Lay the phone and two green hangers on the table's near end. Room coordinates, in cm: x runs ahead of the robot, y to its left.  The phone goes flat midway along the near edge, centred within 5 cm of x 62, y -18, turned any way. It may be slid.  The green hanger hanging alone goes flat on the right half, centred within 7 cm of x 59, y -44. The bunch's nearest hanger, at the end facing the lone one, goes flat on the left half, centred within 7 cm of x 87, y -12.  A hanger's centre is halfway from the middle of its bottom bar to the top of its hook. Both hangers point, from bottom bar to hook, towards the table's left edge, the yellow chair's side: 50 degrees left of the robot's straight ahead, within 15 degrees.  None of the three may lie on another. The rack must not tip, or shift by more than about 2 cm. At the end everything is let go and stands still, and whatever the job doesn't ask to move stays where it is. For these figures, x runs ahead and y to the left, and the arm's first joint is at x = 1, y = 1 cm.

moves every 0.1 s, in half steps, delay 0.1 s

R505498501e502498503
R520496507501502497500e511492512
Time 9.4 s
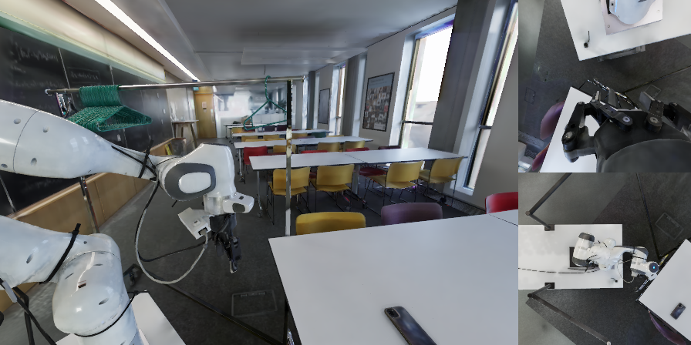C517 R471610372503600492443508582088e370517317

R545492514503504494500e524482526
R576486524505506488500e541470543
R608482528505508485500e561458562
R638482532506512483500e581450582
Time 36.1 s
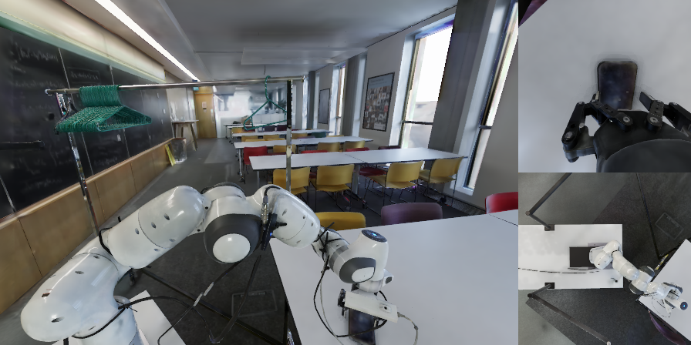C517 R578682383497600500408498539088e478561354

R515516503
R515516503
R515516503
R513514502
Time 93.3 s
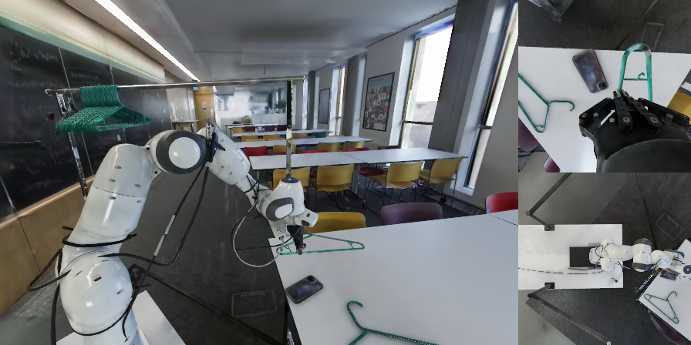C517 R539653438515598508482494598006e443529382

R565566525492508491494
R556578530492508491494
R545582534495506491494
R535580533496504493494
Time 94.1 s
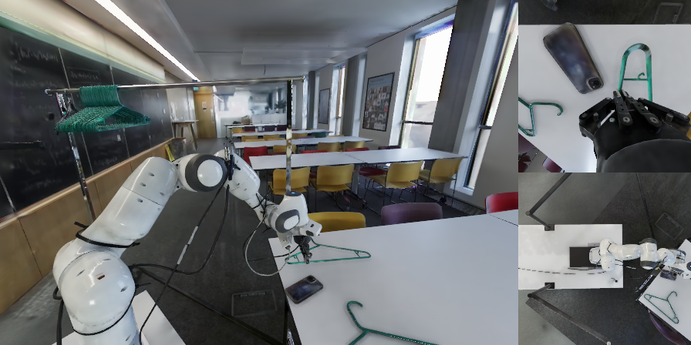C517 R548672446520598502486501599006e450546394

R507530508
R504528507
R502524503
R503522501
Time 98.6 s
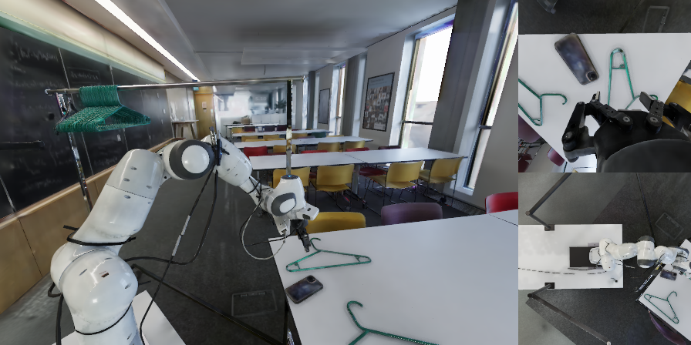C517 R544652449521598506487497599088e443534389

R499502487493500499500
R500502488493500499500
R502498492493500499500
R501498495495502499500
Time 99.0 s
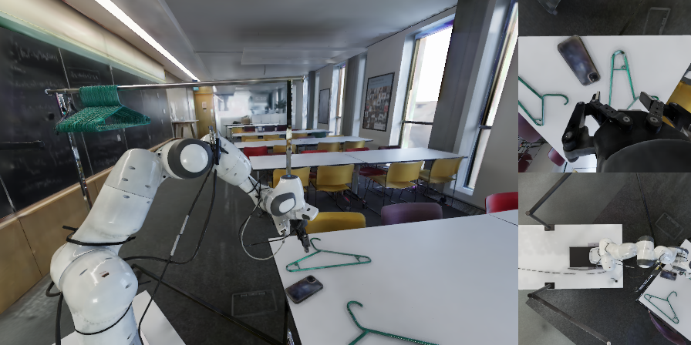C517 R544652447520598505486498599088e442534389

hold
hold
hold
hold
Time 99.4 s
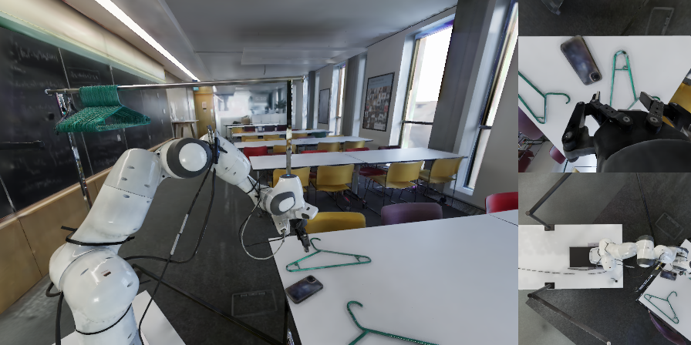C517 R543652447521598503486500599088e441534390

hold
hold
hold
hold
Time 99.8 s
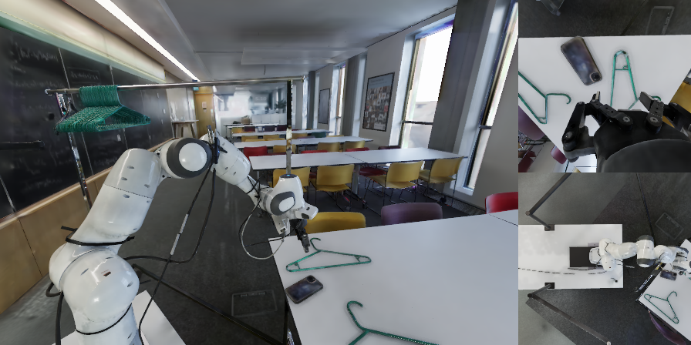C517 R543652447521598503487500599088e441534390

hold
hold
hold
hold
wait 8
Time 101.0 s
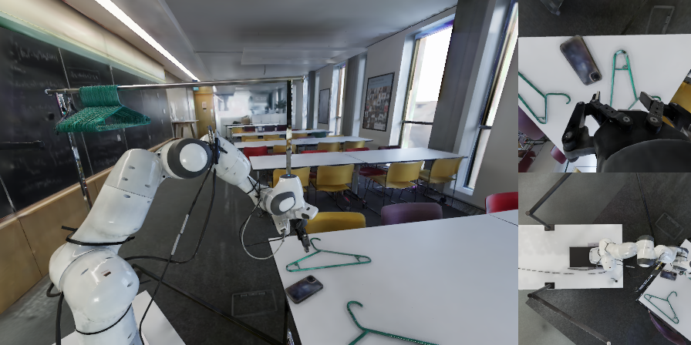C517 R544652447521598503487500599088e441534390

done
